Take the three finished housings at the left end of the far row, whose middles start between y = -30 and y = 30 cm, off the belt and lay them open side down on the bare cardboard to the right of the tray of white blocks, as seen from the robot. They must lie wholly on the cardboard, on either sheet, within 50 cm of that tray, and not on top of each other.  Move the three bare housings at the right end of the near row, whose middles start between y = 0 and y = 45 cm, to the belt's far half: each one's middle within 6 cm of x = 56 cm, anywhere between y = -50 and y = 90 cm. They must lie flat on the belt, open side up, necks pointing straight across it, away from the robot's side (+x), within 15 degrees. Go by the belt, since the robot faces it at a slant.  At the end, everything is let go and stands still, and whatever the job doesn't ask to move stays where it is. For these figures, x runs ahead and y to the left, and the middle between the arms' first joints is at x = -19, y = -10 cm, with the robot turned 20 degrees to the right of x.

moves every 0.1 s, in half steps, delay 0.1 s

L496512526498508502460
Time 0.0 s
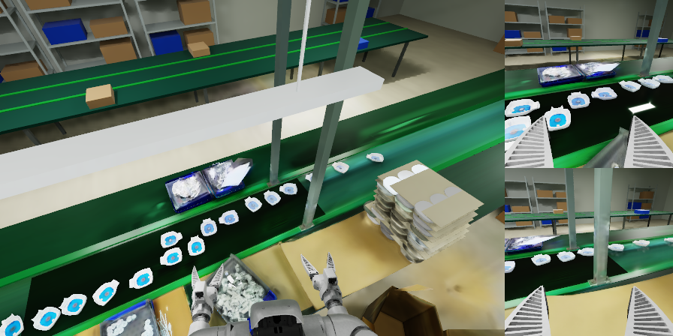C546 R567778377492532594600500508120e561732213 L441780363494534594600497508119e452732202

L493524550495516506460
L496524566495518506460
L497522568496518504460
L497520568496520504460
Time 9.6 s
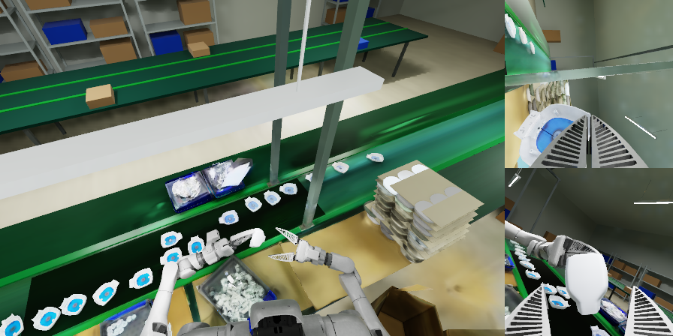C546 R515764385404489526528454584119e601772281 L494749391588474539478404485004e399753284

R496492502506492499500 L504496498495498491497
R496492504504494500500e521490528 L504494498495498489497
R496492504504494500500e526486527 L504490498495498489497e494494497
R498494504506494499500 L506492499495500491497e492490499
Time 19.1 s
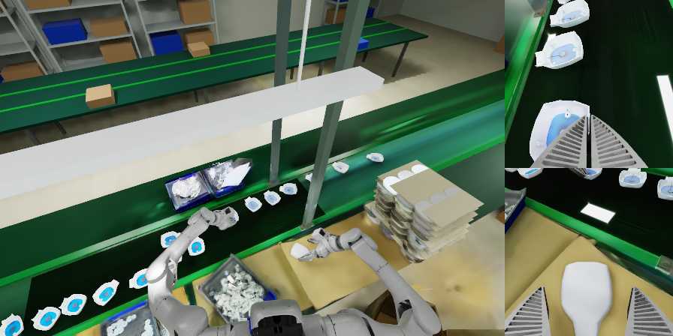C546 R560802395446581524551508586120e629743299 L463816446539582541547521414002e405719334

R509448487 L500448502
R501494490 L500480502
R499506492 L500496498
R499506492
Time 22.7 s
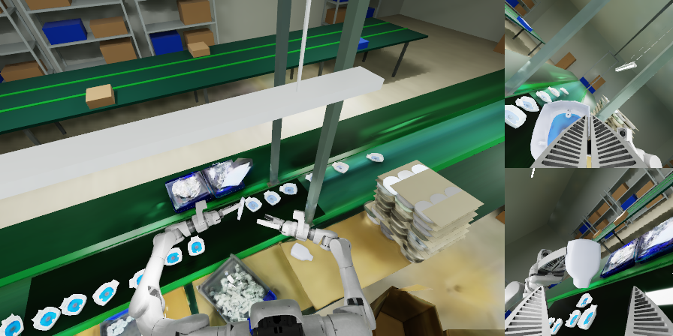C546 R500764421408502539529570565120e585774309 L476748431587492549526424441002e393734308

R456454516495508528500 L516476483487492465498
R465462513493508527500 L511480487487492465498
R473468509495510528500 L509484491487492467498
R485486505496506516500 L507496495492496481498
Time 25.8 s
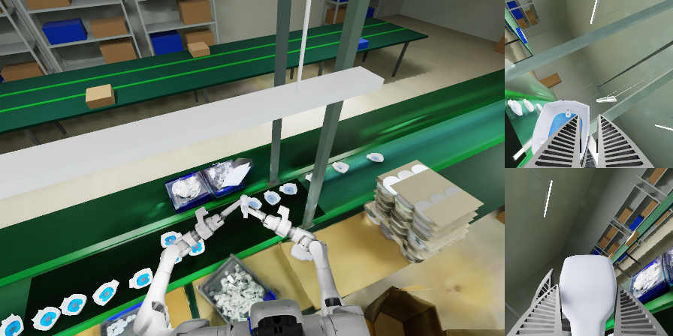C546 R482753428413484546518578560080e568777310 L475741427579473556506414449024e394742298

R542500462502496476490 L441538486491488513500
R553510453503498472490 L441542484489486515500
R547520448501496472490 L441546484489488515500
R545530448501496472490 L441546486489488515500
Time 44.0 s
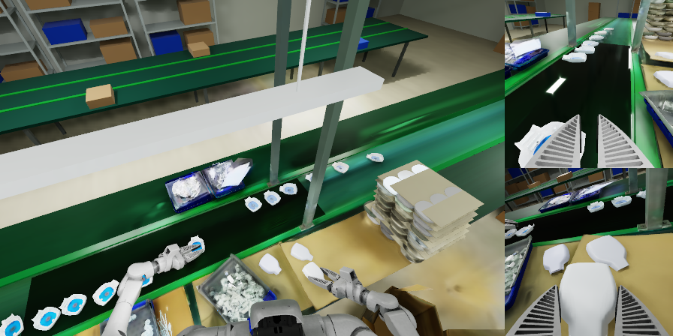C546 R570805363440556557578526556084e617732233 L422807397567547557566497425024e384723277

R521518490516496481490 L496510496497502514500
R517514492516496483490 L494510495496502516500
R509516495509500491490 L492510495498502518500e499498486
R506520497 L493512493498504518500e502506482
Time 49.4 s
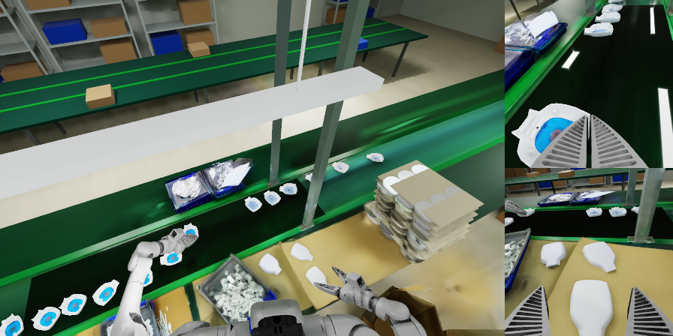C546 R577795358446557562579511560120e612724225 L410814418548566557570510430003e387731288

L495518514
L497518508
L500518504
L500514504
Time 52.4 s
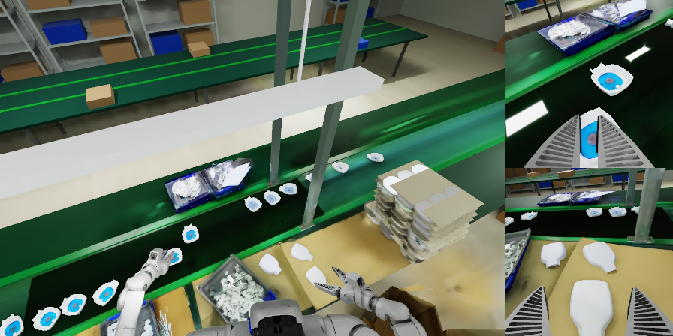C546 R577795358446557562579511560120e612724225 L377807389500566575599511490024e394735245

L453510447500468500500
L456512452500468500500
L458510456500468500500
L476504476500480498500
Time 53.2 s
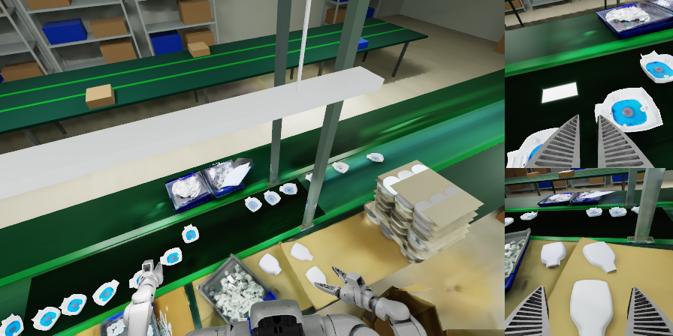C546 R577795358446557562579511560120e612724225 L363810375470566568595512530024e408751238

L489498493502468500500
L489498493502468498500
L494498497502480498500
L498498500502484498500e510516517
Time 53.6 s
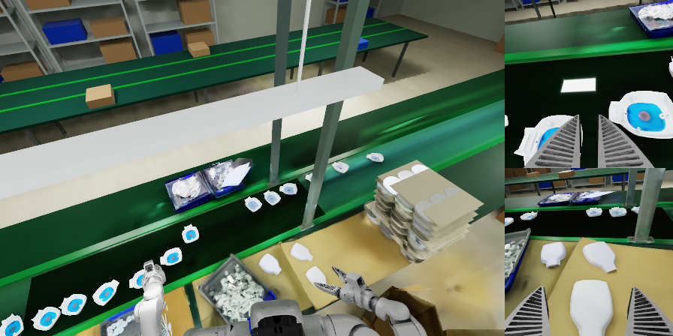C546 R577795358446557562579511560120e612724225 L361810373457566561587512548024e417762244

L490500495500480500500e508514517
L484500494500480502500
L488500495502480500500
L493502493502480498500
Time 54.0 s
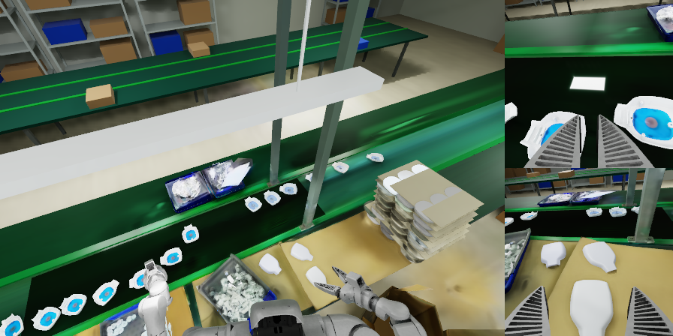C546 R577795358446557562579511560120e612724225 L359811371448566555579512560024e420766248

L492500495502482500500e516518524
L494500497500486500500e506508517
L494500497500492500500
L496498502
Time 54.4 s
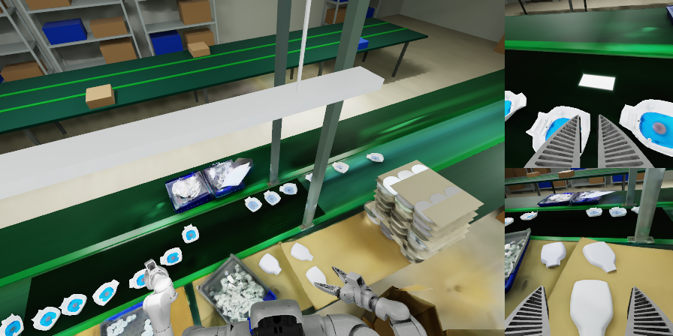C546 R577795358446557562579511560120e612724225 L358811371444566550573512567024e423769252

hold
hold
hold
hold
L496512504502500498500
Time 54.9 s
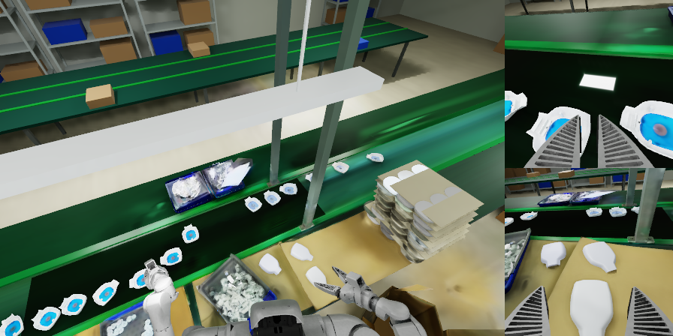C546 R577795358446557562579511560120e612724225 L358811371444566550573512567024e423769252

L491526507
L487530505
L485528505e479484488
L488522503e479484490
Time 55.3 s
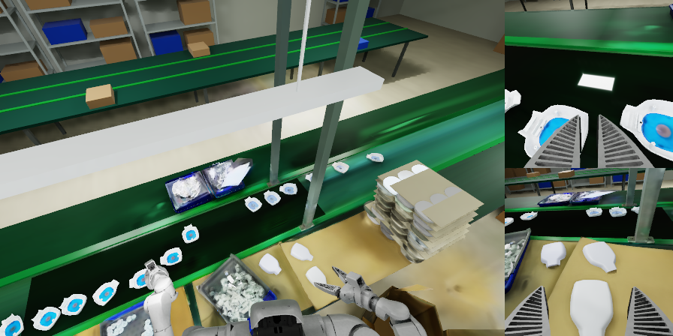C546 R577795358446557562579511560120e612724225 L356817373444566551573510567024e421768251

L490520501
L494514501
L492510501
L496504502500502500476
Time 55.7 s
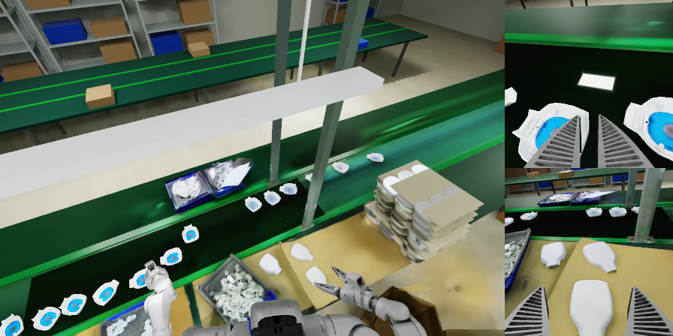C546 R577795358446557562579511560120e612724225 L355820373444566550573510567024e419766250

L498500500500502500476
L496498498500500500494
hold
hold
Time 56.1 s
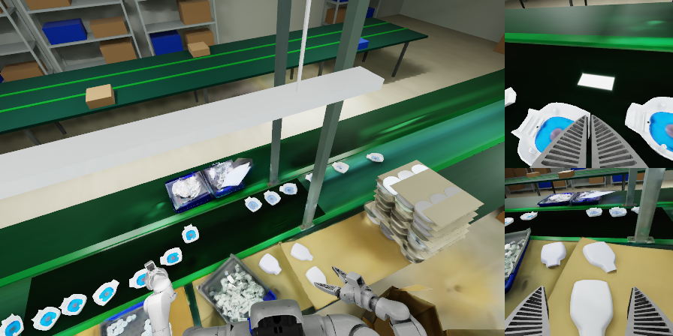C546 R577795358446557562579511560120e612724225 L355820373445566551573510567003e419766250

hold
L500486500
L500474500
L500448502
L502430502
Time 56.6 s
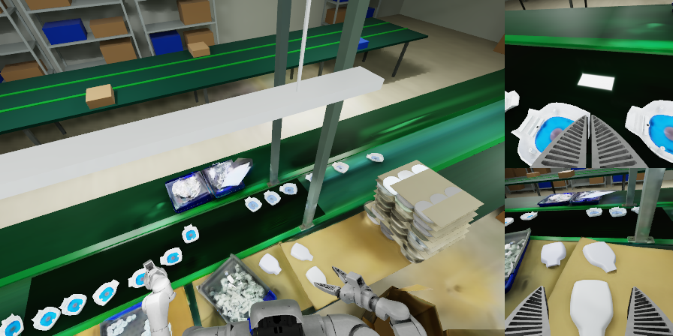C546 R577795358446557562579511560120e612724225 L354815372445567550573510567003e419766252

L502452504
L503484506e496498504
Le494496495
hold
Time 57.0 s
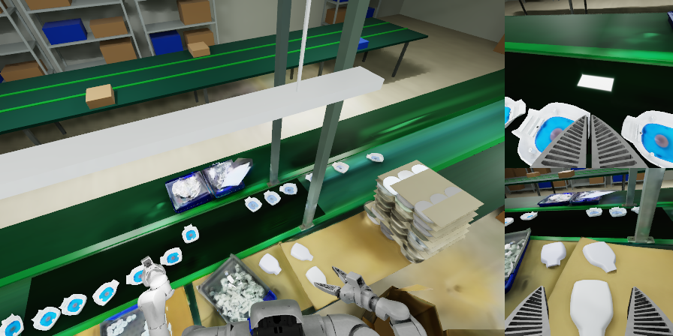C546 R577795358446557562579511560120e612724225 L355809373445566551574510567003e418767254

hold
hold
L521498516500512500497
L543498536500524500497
L552496543500528502497
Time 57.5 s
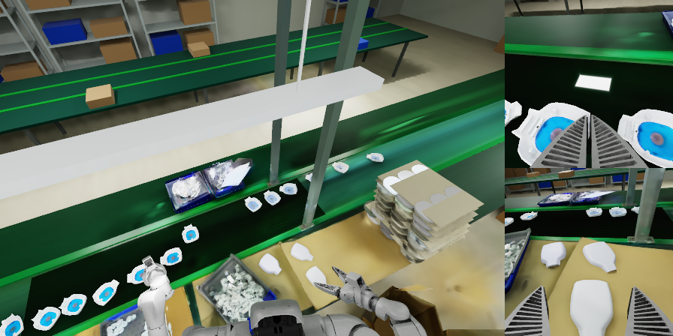C546 R577795358446557562579511560120e612724225 L359809377450567555579510561003e415764253

L550494543500528502497e449454483
L546494543500528502497e443446486
L546498541500528502497
L550500541500528500497
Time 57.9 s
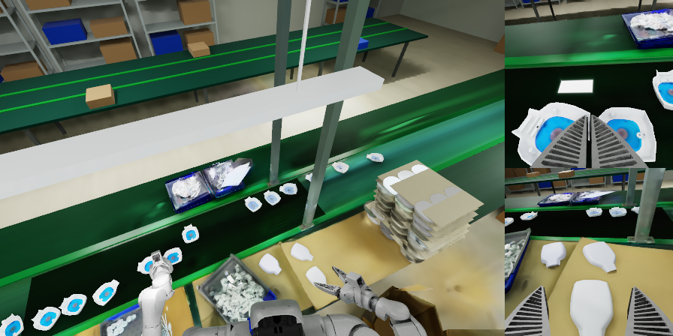C546 R577795358446557562579511560120e612724225 L371808386462566565590509543003e406756251

L548500541500528502497
L546500543500528502497e455452512
L546500543500528502497e456450518
L548500543500528502497
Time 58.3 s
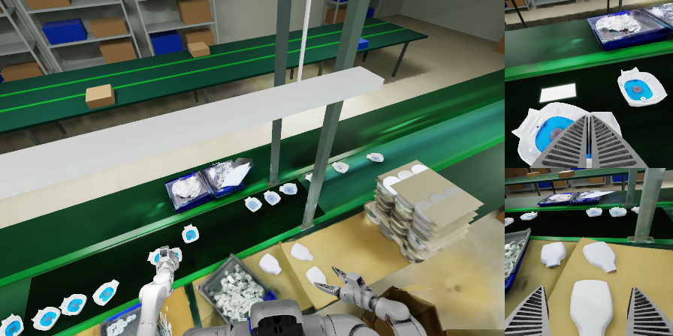C546 R577795358446557562579511560120e612724225 L382809395476566571597509524003e399749253

L548498543500528502497
L546498543500528502497
L546496547500526502497
L546496547502526502497
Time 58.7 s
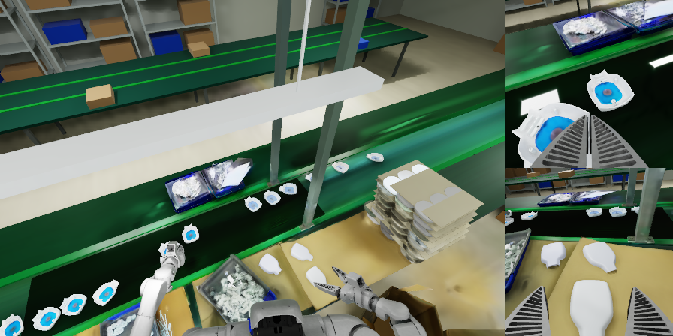C546 R577795358446557562579511560120e612724225 L393810403491567574599509504003e393741259

L546492549502528502497
L546494547502528502497
L541492550502528502497
L543492550502528502497
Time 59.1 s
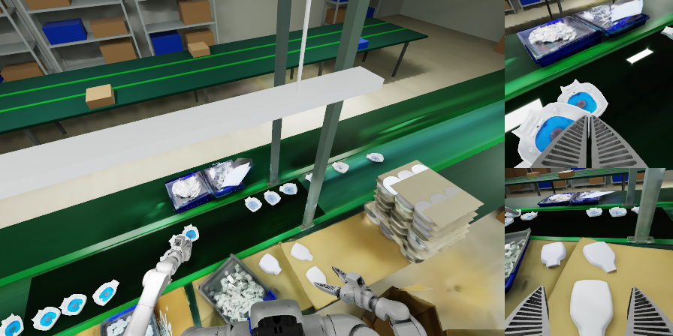C546 R577795358446557562579511560120e612724225 L405811411506567574598509484003e389736268

L541488552504526502497
L543488552504526502497
L543488554504528502497
L541484556504528500497
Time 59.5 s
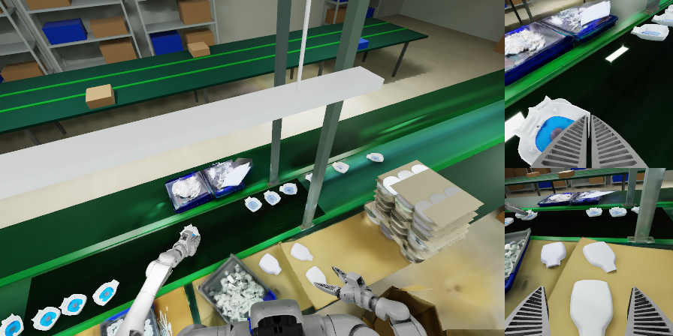C546 R577795358446557562579511560120e612724225 L416813420521567571593509464003e387732279

L539482558504526500497
L540482560504526502497
L542480560506526501497
L544480561506526499497
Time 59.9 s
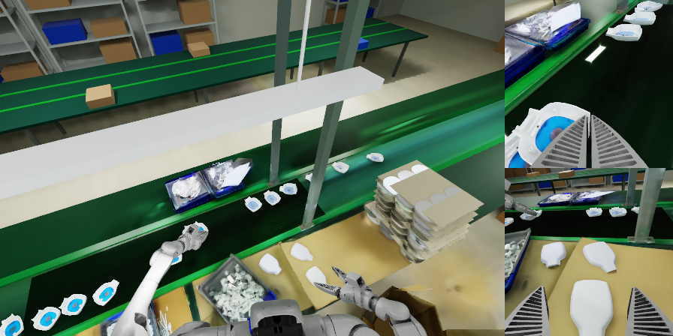C546 R577795358446557562579511560120e612724225 L426815428535567565584509446003e388731292

L547486557504526500497
L539484552504526500497
L534484545504528498497
L517496530504516498497
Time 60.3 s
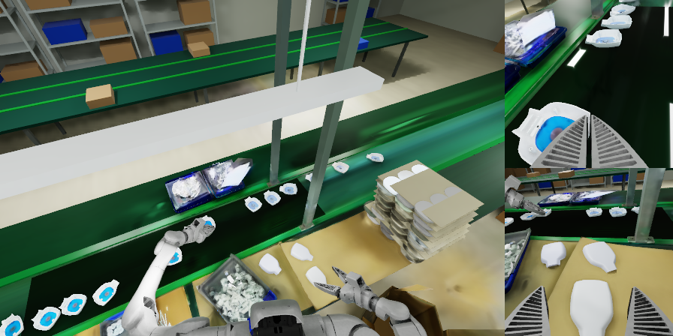C546 R577795358446557562579511560120e612724225 L434816435547567557571509431003e391733303

L506502521504504498497
L502516504
L502516500
L502512500
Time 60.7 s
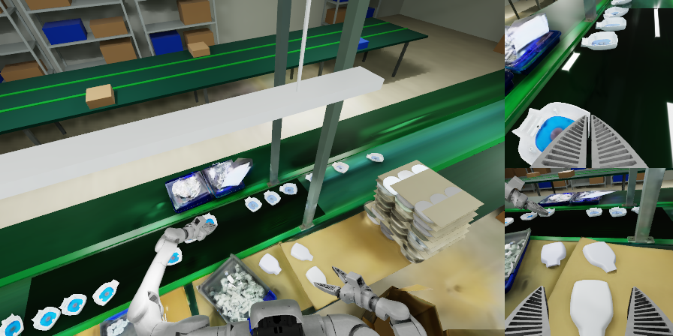C546 R577795358446557562579511560120e612724225 L434817438548566558571509430003e393734307

L504512500
L504508500500500500522
L502504500500500500522
L498486496500500502516
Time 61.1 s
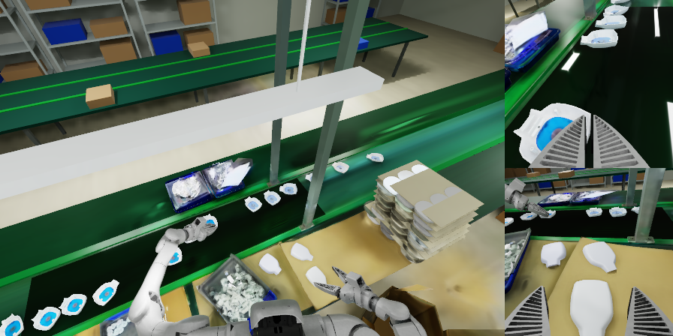C546 R577795358446557562579511560120e612724225 L435819438549566557570509430022e393734307

L497468494
L491446489
L489436485
L493462487
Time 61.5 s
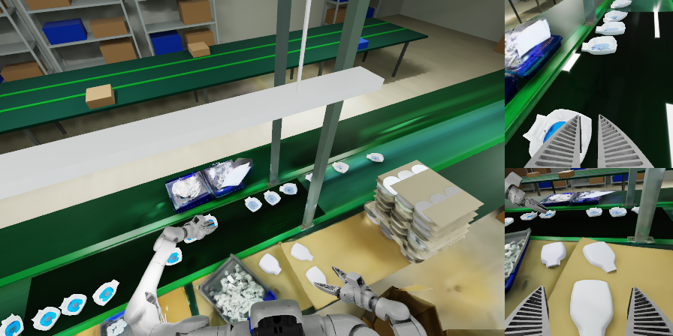C546 R577795358446557562579511560120e612724225 L434809437548566558571510430023e391731305

L499492492
L500502496
Le502508496
Le502508496
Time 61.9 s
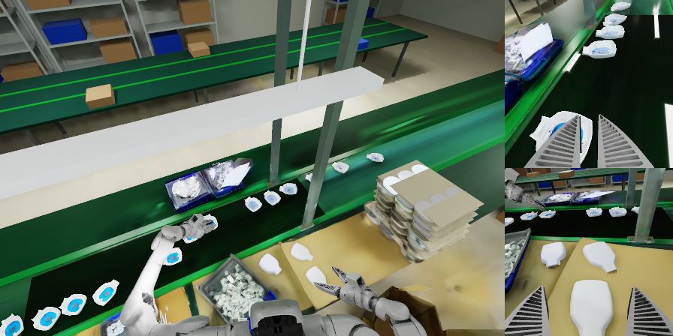C546 R577795358446557562579511560120e612724225 L433807436548566558570510430023e390729303

L502506496
hold
hold
hold
